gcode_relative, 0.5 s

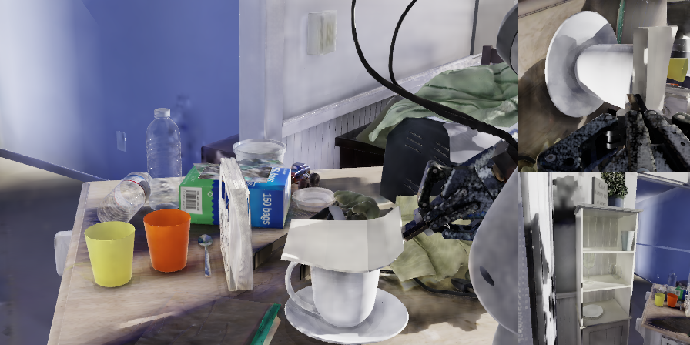R 218 -321 141, 74 27 -62, 58 22 78, 2. Camera -18 543 516, 45 -83 -32, -88 -47 0

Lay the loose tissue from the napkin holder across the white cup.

G91 G1 X0.1 Y0.3 Z0.0 A0.0 B0.0 C0.0 S0.0
